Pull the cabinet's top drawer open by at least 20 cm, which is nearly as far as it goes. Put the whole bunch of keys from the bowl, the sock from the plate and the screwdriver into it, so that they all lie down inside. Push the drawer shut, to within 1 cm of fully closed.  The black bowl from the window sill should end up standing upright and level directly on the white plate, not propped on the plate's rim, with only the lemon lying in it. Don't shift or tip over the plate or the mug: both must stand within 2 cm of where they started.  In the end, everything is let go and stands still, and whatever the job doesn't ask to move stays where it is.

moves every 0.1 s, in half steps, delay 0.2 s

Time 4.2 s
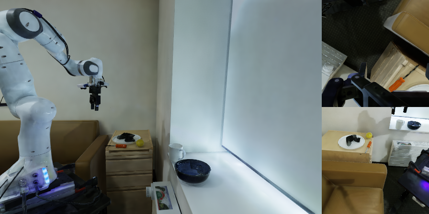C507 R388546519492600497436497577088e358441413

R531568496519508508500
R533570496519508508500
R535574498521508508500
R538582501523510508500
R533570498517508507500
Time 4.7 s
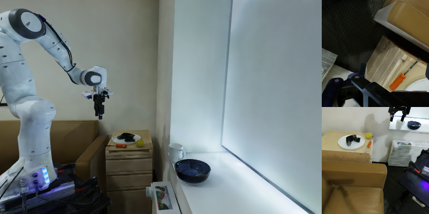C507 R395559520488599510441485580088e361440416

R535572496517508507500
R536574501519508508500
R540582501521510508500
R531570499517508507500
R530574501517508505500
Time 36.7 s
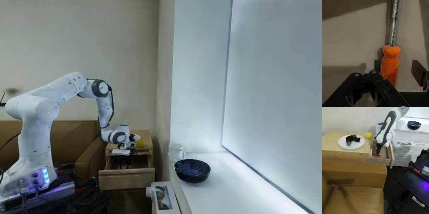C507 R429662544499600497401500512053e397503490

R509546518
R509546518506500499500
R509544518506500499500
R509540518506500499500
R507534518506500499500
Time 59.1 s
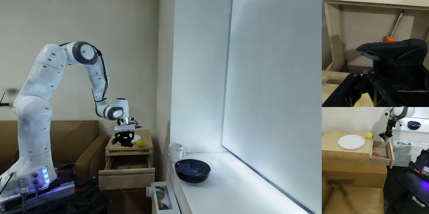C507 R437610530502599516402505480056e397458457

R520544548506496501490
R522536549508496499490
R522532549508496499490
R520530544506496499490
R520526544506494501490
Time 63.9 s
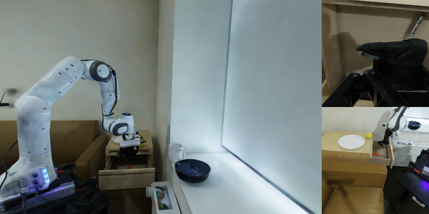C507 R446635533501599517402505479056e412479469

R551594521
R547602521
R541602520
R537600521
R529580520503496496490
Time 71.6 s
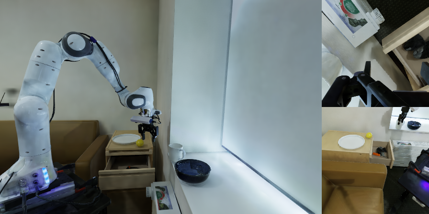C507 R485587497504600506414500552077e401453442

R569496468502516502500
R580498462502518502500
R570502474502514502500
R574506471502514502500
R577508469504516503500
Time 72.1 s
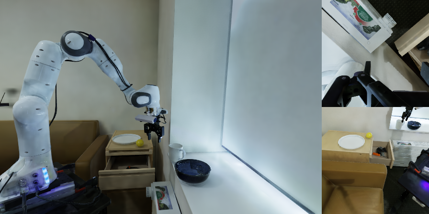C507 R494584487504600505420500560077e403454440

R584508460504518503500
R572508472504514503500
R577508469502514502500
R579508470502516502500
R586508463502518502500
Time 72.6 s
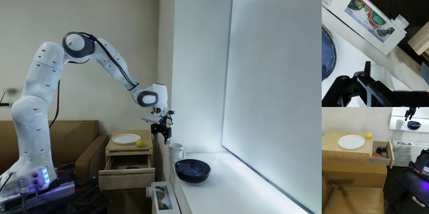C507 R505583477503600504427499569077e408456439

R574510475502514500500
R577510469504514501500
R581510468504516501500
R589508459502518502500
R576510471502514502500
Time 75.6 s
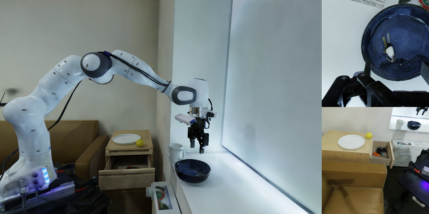C507 R547579440499600499463501593077e433480434

R513514506
R508508503
R504500503
R500496502
R498494502
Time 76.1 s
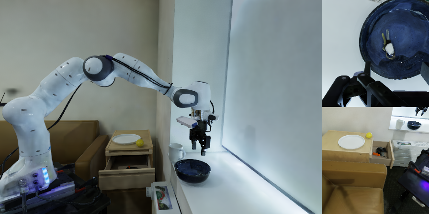C507 R550582441499600500462499593077e434482433

R496496501
R494498501
R494498499
R494498499
R494498499
R494498499
R494498499
R494498499
R494498499
R494498499
R496498499
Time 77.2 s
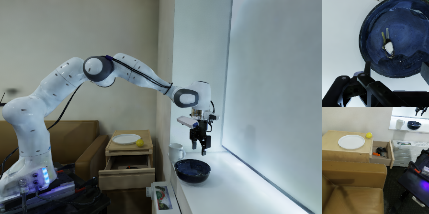C507 R550581441499600501462499592077e435483433

hold
hold
hold
hold
hold
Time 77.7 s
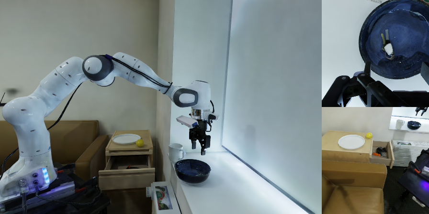C507 R549581441499600501462499592077e434482433

hold
R501524504493496493464
R501548508486490487464
R498570510481486484466
R494580509477484484476
R497580504475484481486
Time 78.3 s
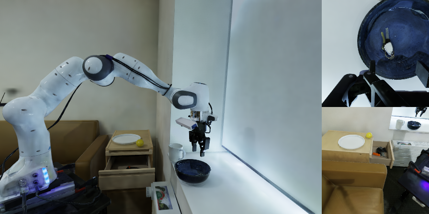C507 R549586443503600498459503591055e434482435

R503578496473484479500
R508580489479488484500
R513576486484494489500
R517558485489500492500
R522548482491502492500
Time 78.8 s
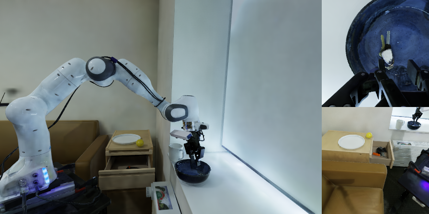C507 R547601446511599489450515585040e433483440

R526542482493502495500
R525540486493502495500
R527536487493502495500
R528530489495502495500
R530526489495502495500
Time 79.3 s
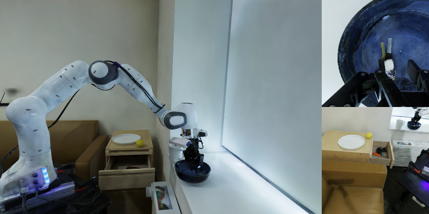C507 R546608444512598487450517585040e435487441

R532524490495504495500
R532522490495504493500
R530522491495504493500
R530522491495502495500
R528520491497502495500
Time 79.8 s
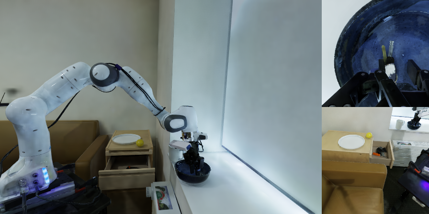C507 R547611443512598487450518585040e436489442

R530516491497502495500
R530516491497502495500
R528514493497502495500
R527514495497502495500
R525512496497502495500
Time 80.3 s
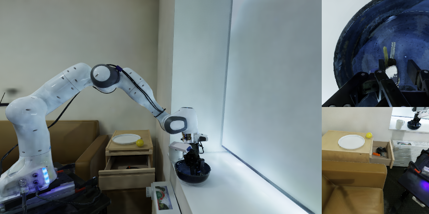C507 R547613443512598487450518585040e436490441

R525510496497502495500
R525510496497502495500
R525510496497502495500
R523510496497502495500
R517508497
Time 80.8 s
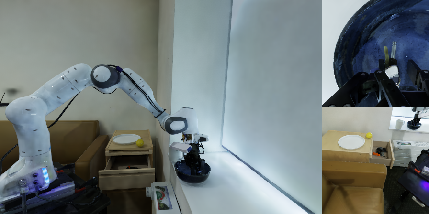C507 R548613443513598486450518585040e437491441

R511504498
R504500499
hold
hold
hold
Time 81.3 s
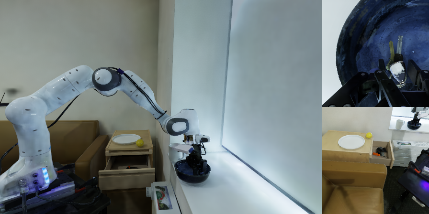C507 R551614442515598485451520585040e438494441

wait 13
R496500499500500500460
R496500499500500500460
R496500499500500500462
R498500500500500500471
R500500502500500500471
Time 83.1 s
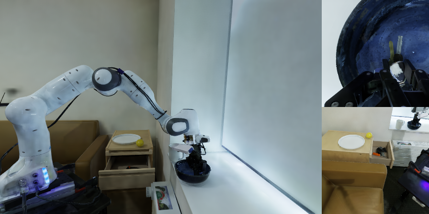C507 R551614442514598485451520585028e437492441

R500500502500500500471
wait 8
R495480503
R493462507
R488428512
R487396516
R478362508
R467340500502504502490
R436348503503508505490
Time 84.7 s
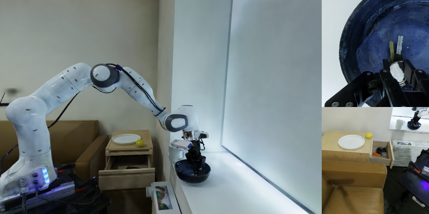C507 R549603444516598486451520585028e433484441

R411364510503510505490
R398408526503510507490
R393444541503510505490
R398470548503508505490
R426482535502506502490
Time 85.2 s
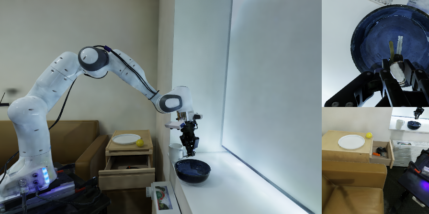C507 R538584448513598487454517587028e423470441

R437484533502506500490
R443484536502506498490
R440484542503508496490
R455482535503506496490
R452480538503506496490
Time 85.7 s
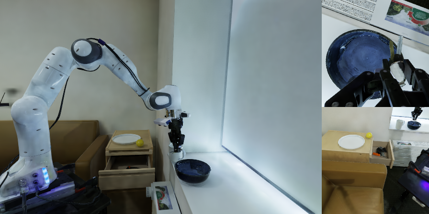C507 R522585458509599488456515589028e415462442

R452480542503506496490
R445482547503508496490
R458480539503506496490
R456480541503506496490
R454480542505506497490
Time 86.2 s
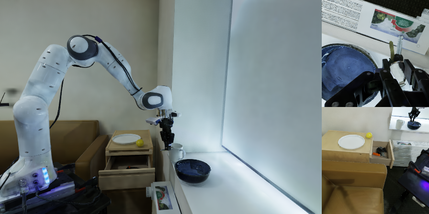C507 R509586467508599488458514590028e409458443

R448482550505508497490
R462480540505506495490
R459480545505506495490
R455482549505506497490
R447482555505508497490
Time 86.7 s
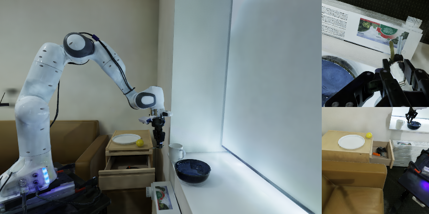C507 R497587476507599490460512591028e403455444

R462480544505506497490
R461480546505506497490
R459480547505508497490
R452482554505508497490
R465482547505506497490
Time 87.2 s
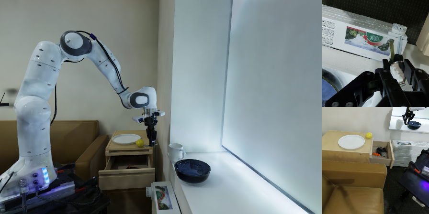C507 R486588484505599490462511592028e399453444

R462482550505506497490
R460482552505508497490
R453482558507508497490
R465482548505508495490
R462482550507508497490
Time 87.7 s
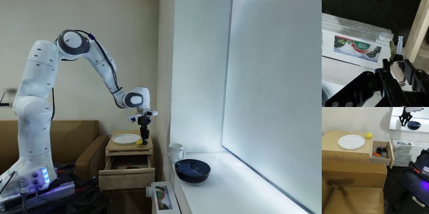C507 R473589494504600492465509593028e395451444

R460482552507508497490
R453482558507508497490
R466482551505508497490
R464482552505508497490
R461484556507508497490
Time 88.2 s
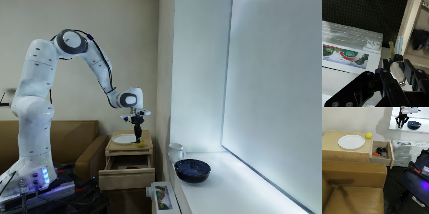C507 R462589502504600493467508594028e391450445

R454486563507508497490
R466484553507508497490
R464488554506508499490
R463490556506508499490
R456494565506510499490
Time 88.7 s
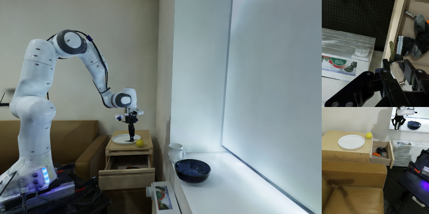C507 R450591511503600494470507595028e388449447

R467492557506508499490
R463500560506510499490
R462508562508510499490
R455516569508512501490
R469514559506510501490
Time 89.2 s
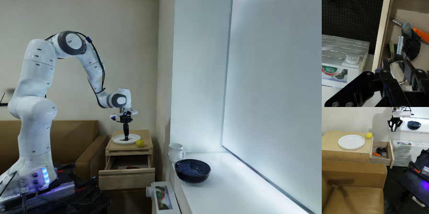C507 R440592518503600495472505596028e386450449

R468524563506510501490
R468532565508512501490
R462542572508512503490
R474534562508512503490
R479546561508512503490
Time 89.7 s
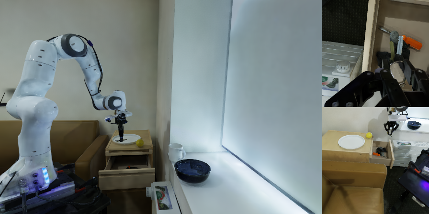C507 R429597525503600497474504597028e385451453

R485554562508512503490
R482566566508512503490
R491554561506512501490
R498564557506512501490
R502574553506512501490
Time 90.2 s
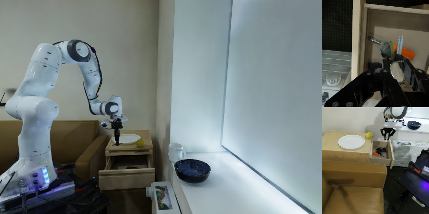C507 R420607530501600499477501597028e386456461

R505586552506512503490
R510572547506510503490
R512576547506510503490
R512580547506512501490
R511590549506512501490
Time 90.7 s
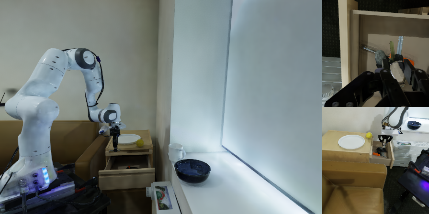C507 R417622533500600500480500598028e388465471

R514574545506512501490
R514582543506510501490
R517586542506510501490
R515596541506510501490
R517580540506510501490
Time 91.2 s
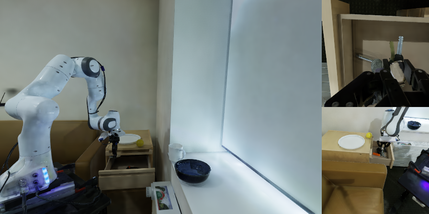C507 R415634535500600502482498598028e391474478

R519586538504510501490
R522590536504508501490
R524594537504508501490
R524582535504508501490
R524578533504508501490
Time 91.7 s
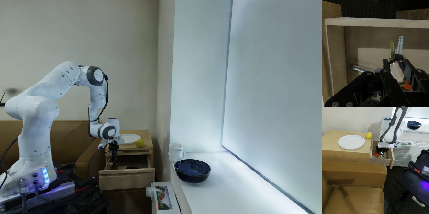C507 R413649536500600502483498599028e393485484

R526568533504508501490
R526560533504508501490
R525554531504508501490
R525546529504508501490
R525540529504508501490
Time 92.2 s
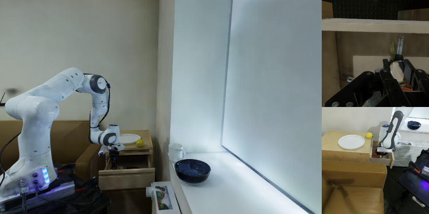C507 R413660537499600502483498599028e394495488

R526536527504508501490
R524532527504508501490
R524532525504508501490
R524532525504506501490
R524526525504506501490
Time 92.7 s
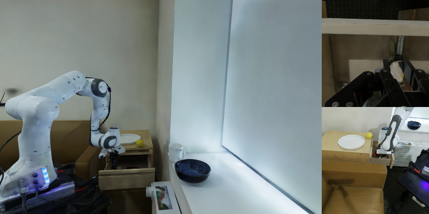C507 R413665537499600502483498599028e395500490

R524520523504506499490
R524516523504506499490
R522512522504506501490
R523510520504506501490
R523510520504506501490
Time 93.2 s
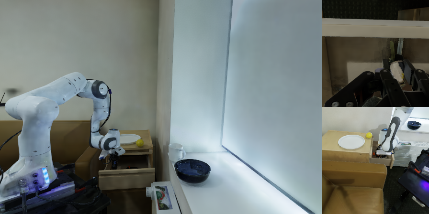C507 R413667538499600502483498599028e396502490

R521510518502506500490
R514508511
R507506505
hold
hold
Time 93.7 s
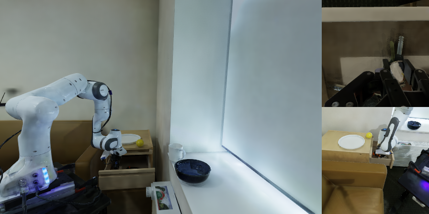C507 R417668540500600504487496599028e396504490

R496498497
R496496497
R498496498
R498496498
R500496498
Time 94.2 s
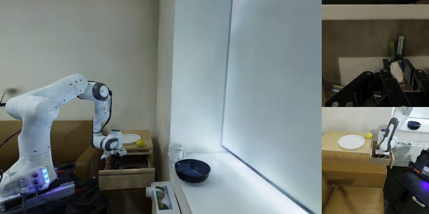C507 R416669541499600504487496599028e396505490

R500496498
R500496498
R500496498
R500496498
R500496498
R500496498
R500496498
R500496498
R498496498
R499498496
R499498496
R499500496
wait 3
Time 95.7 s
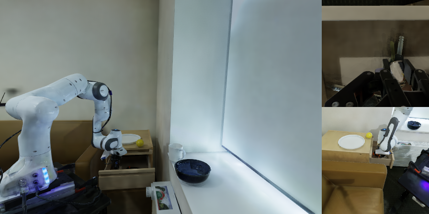C507 R416668540499600503487497599028e396504490

hold
hold
R502500500502500498518
R502498500502500498518
R502498500502500498518
R502498502502500498512
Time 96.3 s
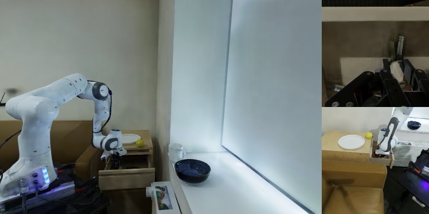C507 R416668540499600503487497599038e396504490

R502470500
R502444500
R501402496
R501368492
R513352472501498504500
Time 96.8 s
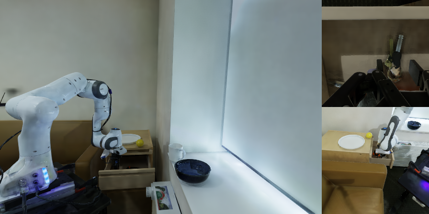C507 R417663541500600505487495599046e396498488

R525346452503498507500
R541374432508498512500
R548404423514500515500
R553430420518500515500
R539458444514500513500
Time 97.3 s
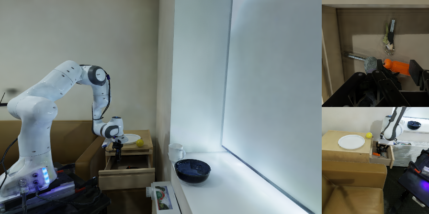C507 R423639535497599510487490599046e400480477

R537466452516498511500
R538468458519498509500
R547464456523498510500
R541470465519500509500
R548474458519500509500
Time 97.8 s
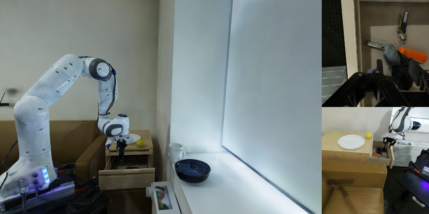C507 R431632523489598519488480597046e415474459

R551478454521498508500
R554480449523498510500
R545488464519498508500
R548500460519498509500
R548510460520498512500
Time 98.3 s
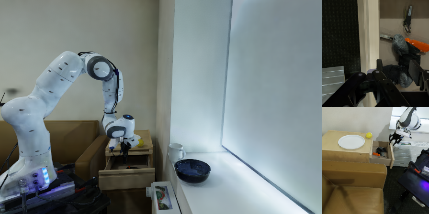C507 R441628511484594529490469595046e426473439

R551514454524498514500
R547512468521500510500
R547530474524500513500
R548548484528500513500
R548560491530500516500
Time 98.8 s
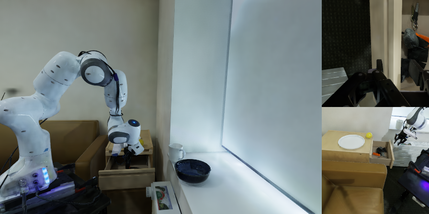C507 R447630499478590538491460591046e434480419

R547554498526502511500
R543558510525502511500
R535554523521502508500
R531550528517502507500
R530544528515502505500
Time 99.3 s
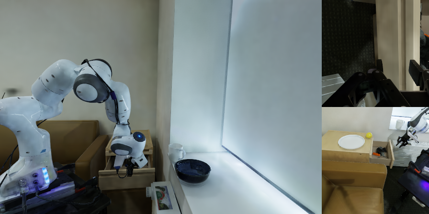C507 R450640494471583548494448585046e440493405

R531538522513502504500
R530534516511500504500
R530530512510502502500
R531528508508502501500
R529528507508502501500
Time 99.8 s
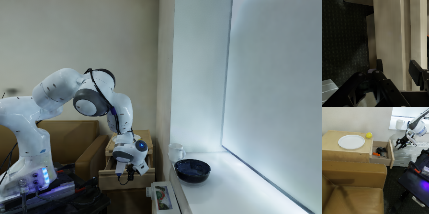C507 R450646496469579553496443582046e442503401

R527528507508500503500
R526524505506500501500
R526520505
R524514502
R524512502
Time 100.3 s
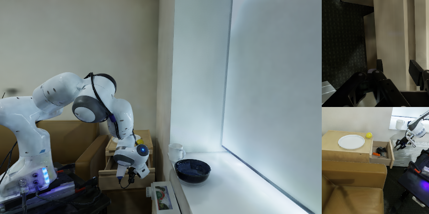C507 R450649497468577555497441580046e443507399

R524510500
R524510500
R520508500
R514506501
R506504503
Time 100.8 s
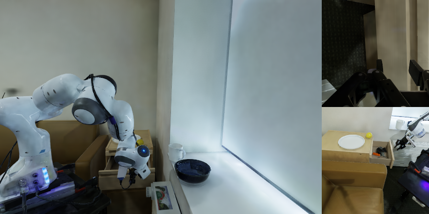C507 R453649497468577556495440580046e443509398

R501500504
R499498506
R497496504
R500496502
R500496502
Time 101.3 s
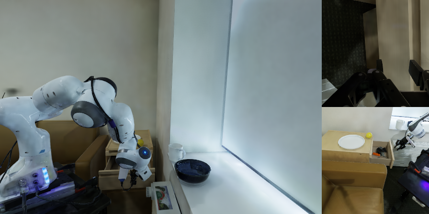C507 R454650497468576556497440580046e443511398

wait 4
R496500511
R495498526
R494498535
R494500542
R498502544
